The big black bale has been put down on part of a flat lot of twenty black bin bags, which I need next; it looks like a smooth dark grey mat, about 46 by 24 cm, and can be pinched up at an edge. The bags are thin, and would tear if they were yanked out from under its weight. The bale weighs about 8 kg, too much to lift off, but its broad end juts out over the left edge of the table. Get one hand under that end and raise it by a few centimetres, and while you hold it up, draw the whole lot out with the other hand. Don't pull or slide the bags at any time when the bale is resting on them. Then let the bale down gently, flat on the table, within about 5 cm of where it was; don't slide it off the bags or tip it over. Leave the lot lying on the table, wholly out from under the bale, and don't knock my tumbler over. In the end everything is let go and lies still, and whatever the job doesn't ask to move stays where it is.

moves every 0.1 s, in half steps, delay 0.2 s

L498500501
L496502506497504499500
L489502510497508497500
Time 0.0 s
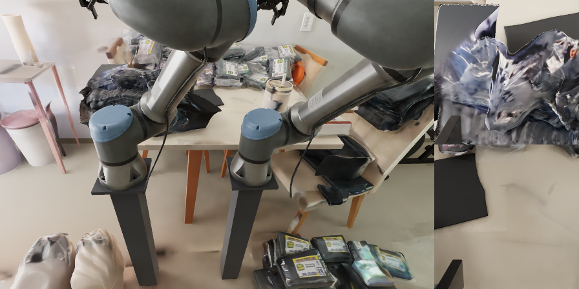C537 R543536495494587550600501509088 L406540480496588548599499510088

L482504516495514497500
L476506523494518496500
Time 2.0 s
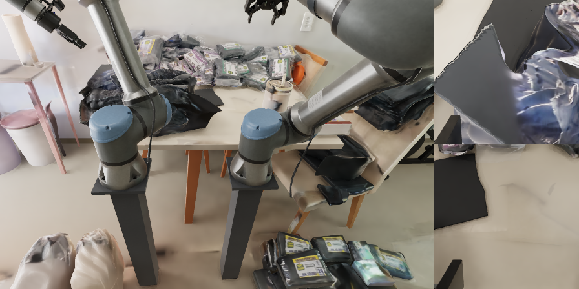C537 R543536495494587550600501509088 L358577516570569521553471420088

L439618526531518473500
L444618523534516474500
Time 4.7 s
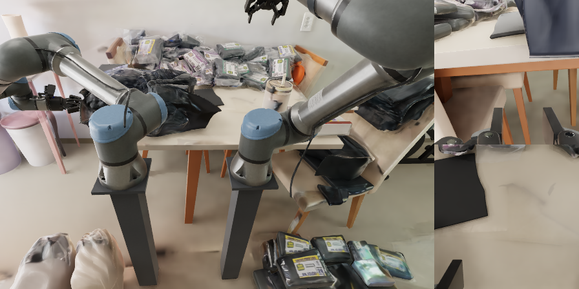C537 R543536495494587550600501509088 L341649525594512533531515406016

L531504504
L528502503
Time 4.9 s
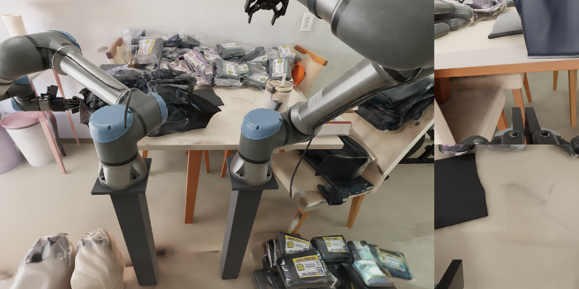C537 R543536495494587550600501509088 L344650525594512533531515406002

L528502503
L528500503
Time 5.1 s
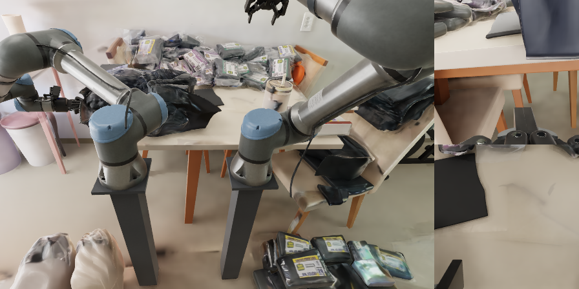C537 R543536495494587550600501509088 L347651525594512533531515406000

L531502504
L531500504
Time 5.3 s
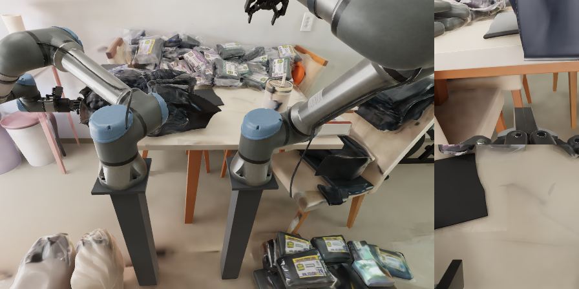C537 R543536495494587550600501509088 L350651525594512533531515406000

L528500503
L527498504
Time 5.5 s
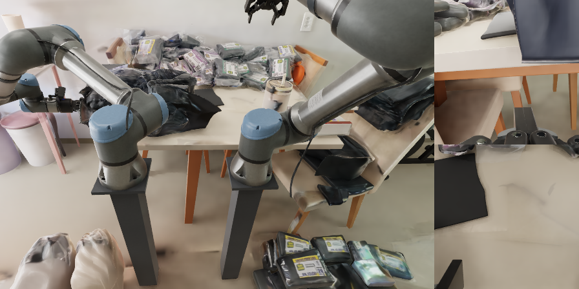C537 R543536495494587550600501509088 L352651526594512533531515406000

L524498503
L522498503
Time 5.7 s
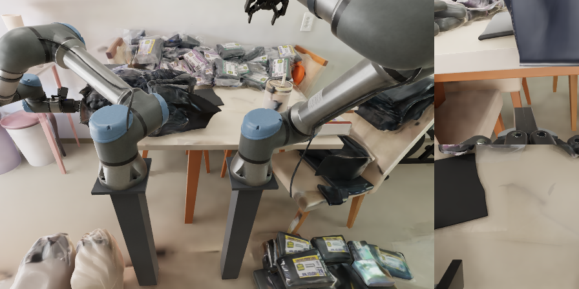C537 R543536495494587550600501509088 L355652526594512533531515406000

L520498502
L518496504
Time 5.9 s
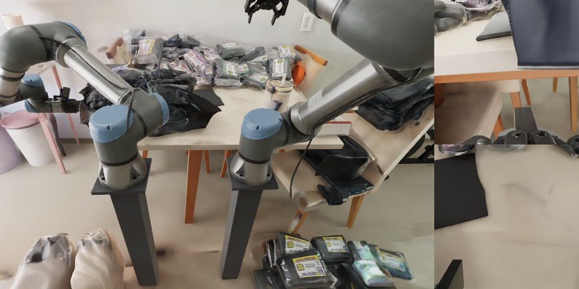C537 R543536495494587550600501509088 L357652526594512533531515406000

L518496503
L516496503
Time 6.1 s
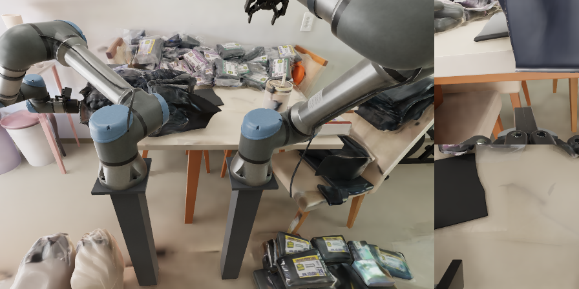C537 R543536495494587550600501509088 L359652526594512533531515406000

L513498502
L509496503
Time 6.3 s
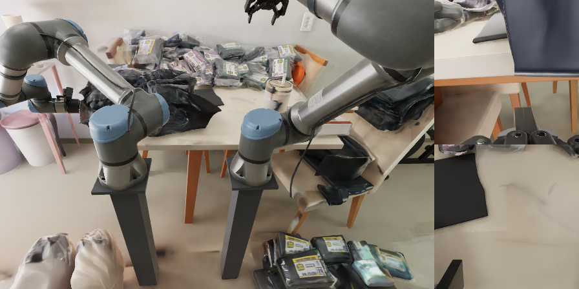C537 R543536495494587550600501509088 L361652526594512533531515406000

L509496501
L509496501
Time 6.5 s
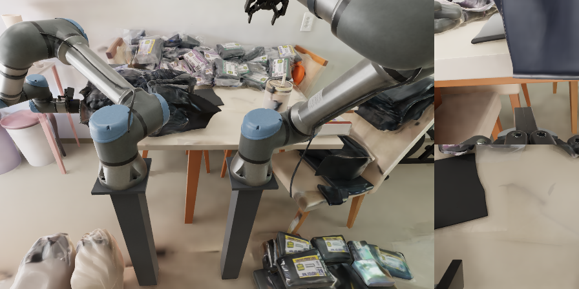C537 R543536495494587550600501509088 L361652527594512533531515406000

L511498501
L509498501
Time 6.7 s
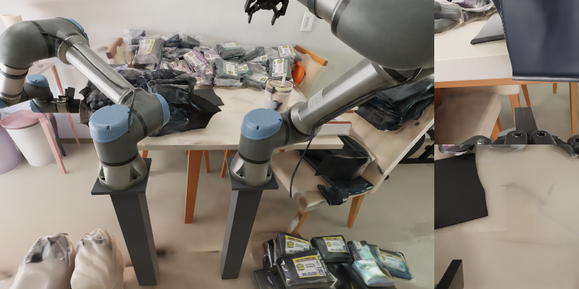C537 R543536495494587550600501509088 L362652527594512533531515406000

L507496502
L507496502
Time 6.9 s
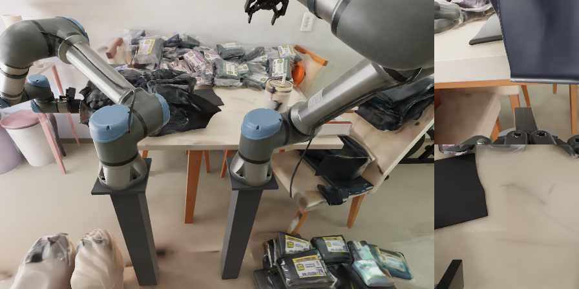C537 R543536495494587550600501509088 L363652527594512533531515406000

L507496502
L507496502
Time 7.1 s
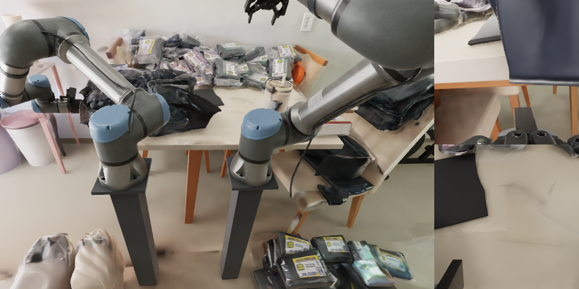C537 R543536495494587550600501509088 L364652527594512533531515406000

L504496501
L504496501
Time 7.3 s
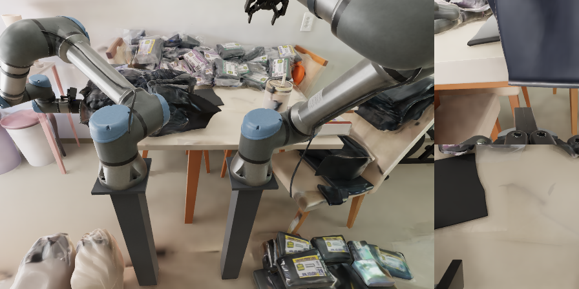C537 R543536495494587550600501509088 L364652527594512533531515406000

L504498501
L505498503
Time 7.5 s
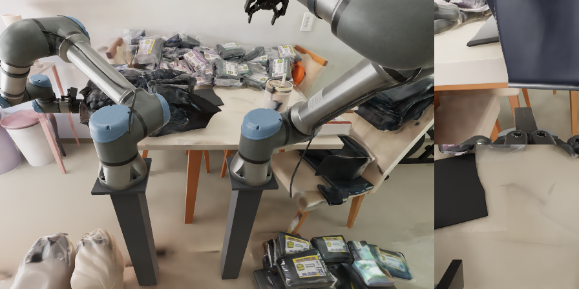C537 R543536495494587550600501509088 L365652527594512533531515406000

L505498503
L505496503
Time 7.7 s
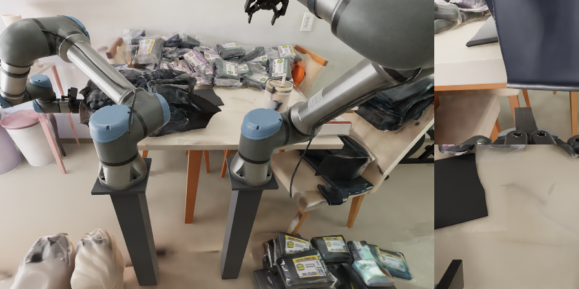C537 R543536495494587550600501509088 L365652527594512533531515406000

L504496501
L506496500
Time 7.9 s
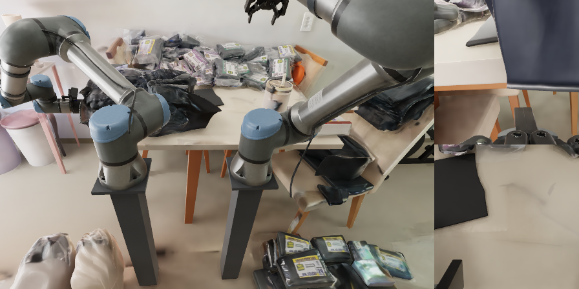C537 R543536495494587550600501509088 L366652527594512533531515406000

L504496501
L503496501
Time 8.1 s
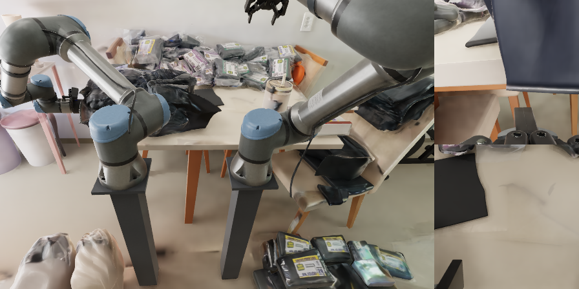C537 R543536495494587550600501509088 L366652527594512533531515406000

hold
hold
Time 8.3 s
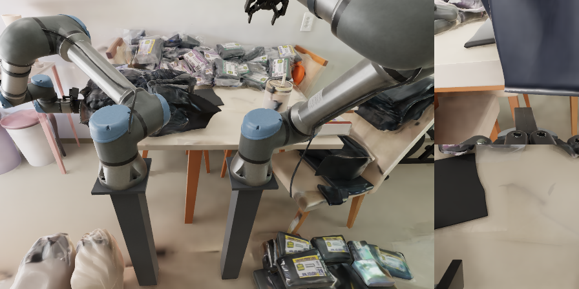C537 R543536495494587550600501509088 L367652527594512533531515406000

hold
hold
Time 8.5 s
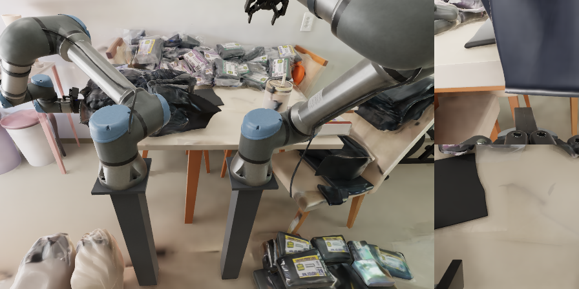C537 R543536495494587550600501509088 L367652527594512533531515406000

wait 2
L508498504
L515494506
L517490507
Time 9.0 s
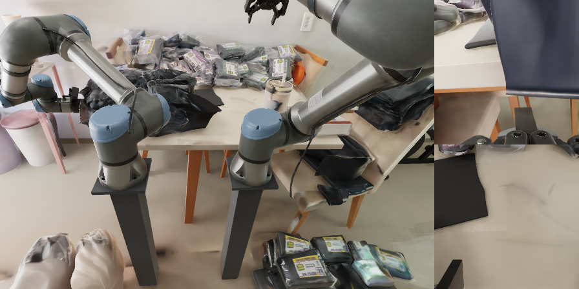C537 R543536495494587550600501509088 L367651527594512533531515406000

L514490504
L507490502
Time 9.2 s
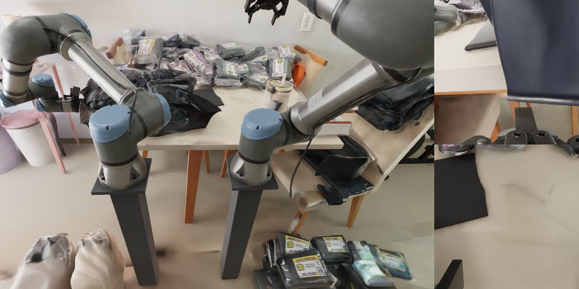C537 R543536495494587550600501509088 L368651528594512533531515406000

L503490501
L500490500
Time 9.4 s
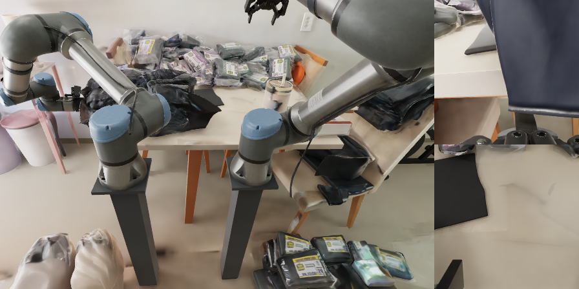C537 R543536495494587550600501509088 L370650528594512533531515406000

L500490500
L500490500
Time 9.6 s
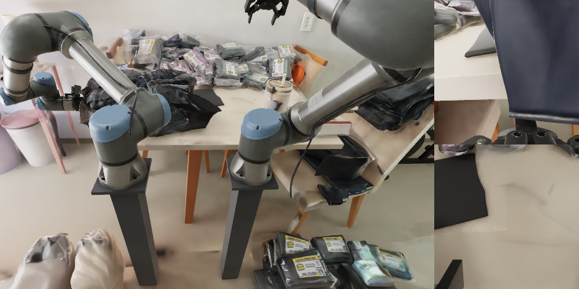C537 R543536495494587550600501509088 L370649528594512533531515406000

L500490500
L500490500
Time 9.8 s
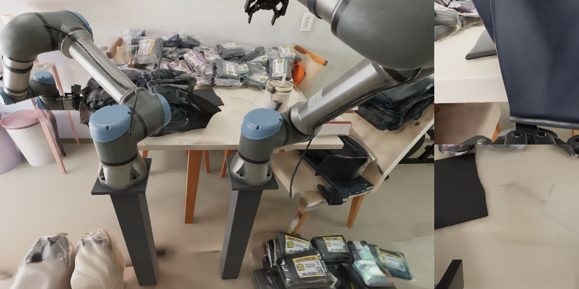C537 R543536495494587550600501509088 L370648528594513533531515406001

L500490500
L500488500
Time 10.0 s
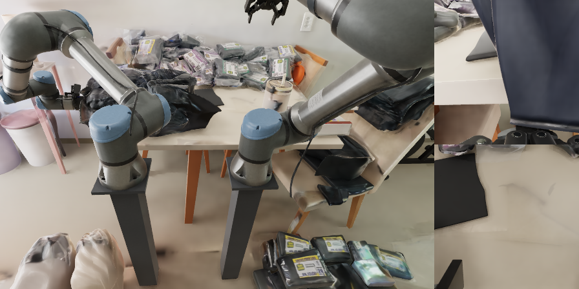C537 R543536495494587550600501509088 L370648528594513533531515406000

L500486500
L500482500
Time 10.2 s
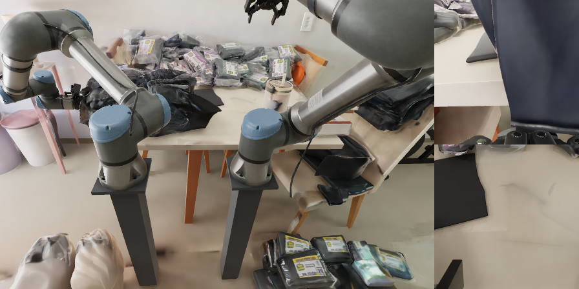C537 R543536495494587550600501509088 L370647528594513533531515406000

L500480500
L499478498
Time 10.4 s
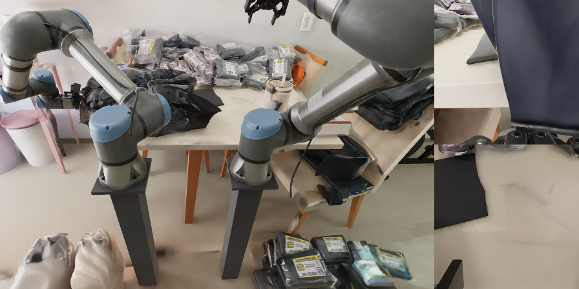C537 R543536495494587550600501509088 L370647528594513533531515406000

L499478498
L499474498
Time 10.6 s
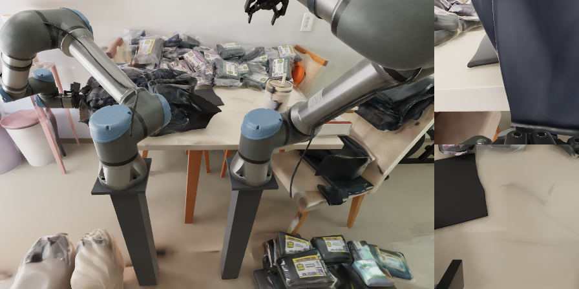C537 R543536495494587550600501509088 L370645528594513533531515406000

L500472500
L501472497
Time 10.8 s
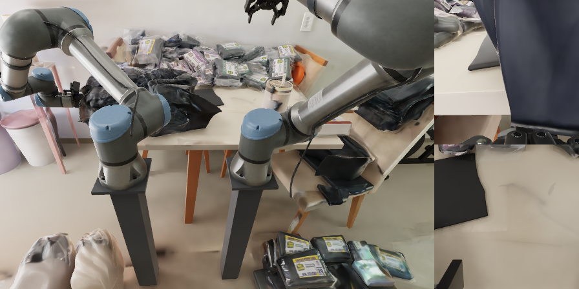C537 R543536495494587550600501509088 L370644528594513533531515406000

L501472497
L501472497
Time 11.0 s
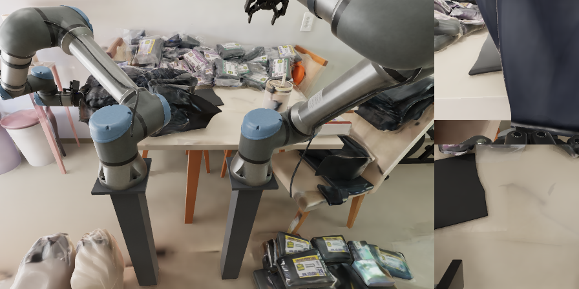C537 R543536495494587550600501509088 L370642528594513533531515406001

L502472499
L501474497
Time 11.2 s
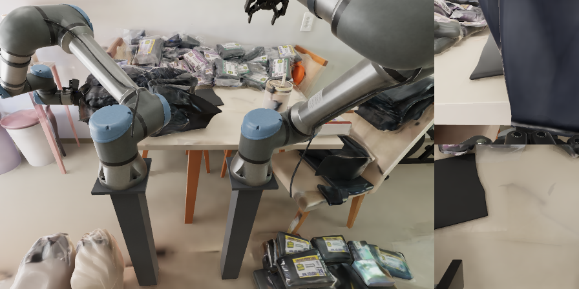C537 R543536495494587550600501509088 L370641528593513533531516406001

L501474497
L501476497
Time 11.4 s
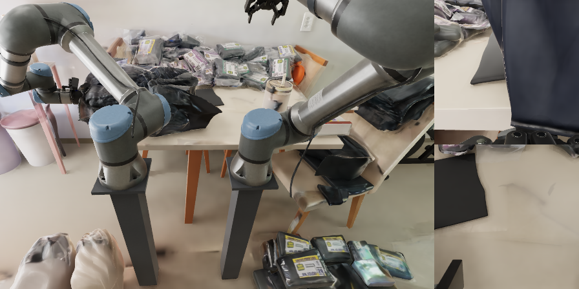C537 R543536495494587550600501509088 L370639528593513533531516406001

L501478497
L501484497
